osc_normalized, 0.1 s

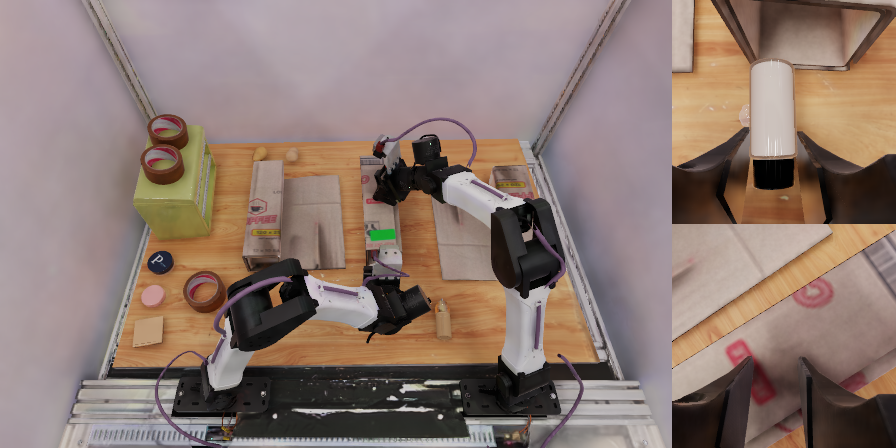R 482 -46 113, 42 72 -56, 86 -51 -1, 34. L 252 -34 37, 86 5 -51, 3 -100 -5, 33. Camera -177 42 951, 55 2 -83, 1 -100 -2

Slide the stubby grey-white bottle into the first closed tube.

[0.000, 0.000, 0.000, 0.000, 0.000, 0.000, 0.24, -0.002, 0.001, -0.005, 0.004, 0.007, 0.006, 1.00]
